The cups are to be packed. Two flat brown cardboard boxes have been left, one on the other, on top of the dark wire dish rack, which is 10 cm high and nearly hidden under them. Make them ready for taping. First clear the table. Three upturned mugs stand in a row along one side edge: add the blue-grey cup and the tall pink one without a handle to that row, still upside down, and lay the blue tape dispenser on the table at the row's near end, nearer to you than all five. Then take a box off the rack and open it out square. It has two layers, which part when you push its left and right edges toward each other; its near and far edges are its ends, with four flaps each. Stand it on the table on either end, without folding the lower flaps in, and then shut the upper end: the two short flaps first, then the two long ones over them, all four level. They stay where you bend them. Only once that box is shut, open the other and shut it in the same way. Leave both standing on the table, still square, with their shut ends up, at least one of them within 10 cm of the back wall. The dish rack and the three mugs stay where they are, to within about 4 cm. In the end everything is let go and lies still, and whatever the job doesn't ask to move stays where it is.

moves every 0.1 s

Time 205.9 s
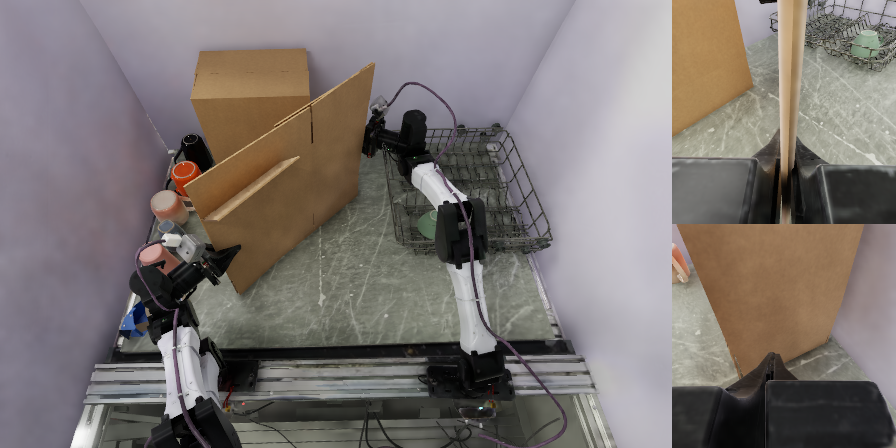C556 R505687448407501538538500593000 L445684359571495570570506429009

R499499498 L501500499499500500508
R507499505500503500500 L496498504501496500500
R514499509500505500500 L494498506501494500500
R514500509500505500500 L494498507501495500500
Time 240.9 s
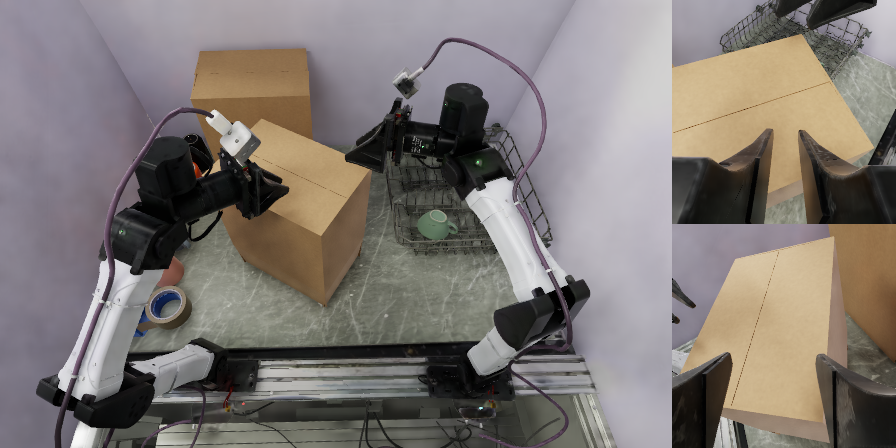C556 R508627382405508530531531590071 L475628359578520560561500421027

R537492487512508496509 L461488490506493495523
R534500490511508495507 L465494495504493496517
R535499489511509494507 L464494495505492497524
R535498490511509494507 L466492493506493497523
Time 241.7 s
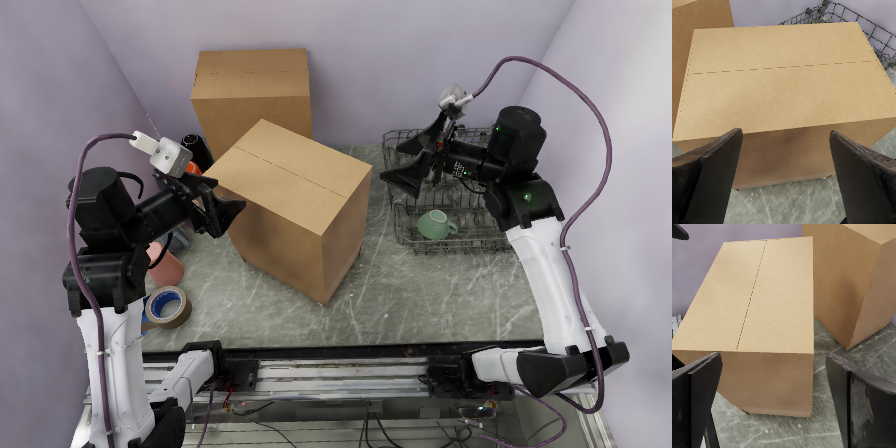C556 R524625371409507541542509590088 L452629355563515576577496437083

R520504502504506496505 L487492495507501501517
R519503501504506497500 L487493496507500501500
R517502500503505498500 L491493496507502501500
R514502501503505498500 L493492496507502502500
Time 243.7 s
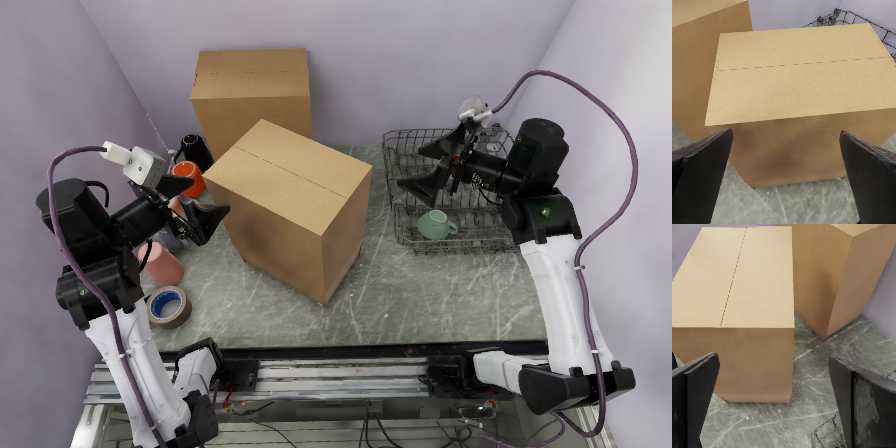C556 R533626370413508548548500587091 L445627353561511579579502439091

hold
R500498500
hold
hold
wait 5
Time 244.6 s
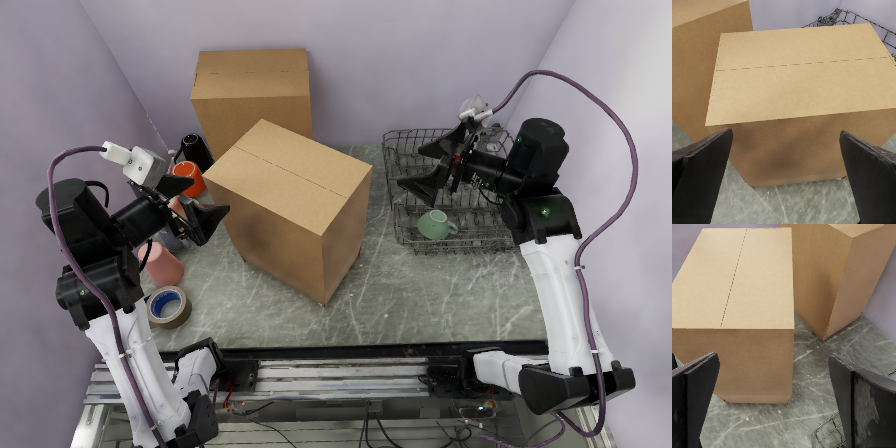C556 R533626370413508548549500587091 L445627353560511579579502439091

hold
hold
hold
hold
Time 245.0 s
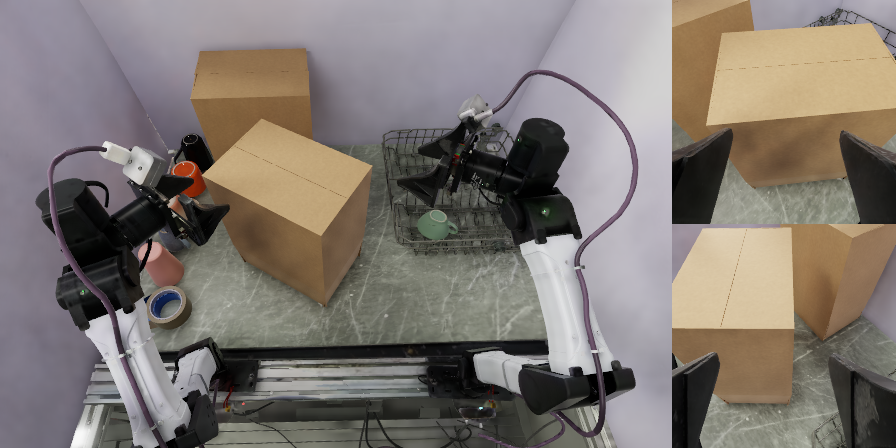C556 R533626370413508548549500587091 L444627353560511579580502440091

hold
hold
hold
hold
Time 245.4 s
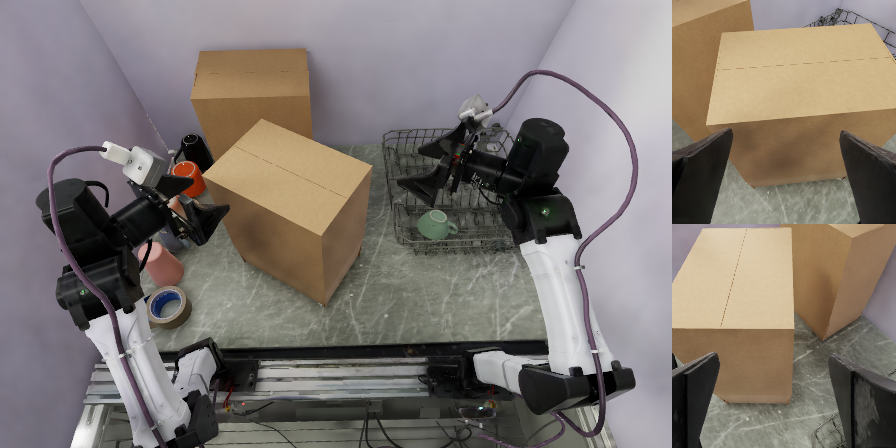C556 R533626370413508548549500587091 L445627353560511579580501440091

done
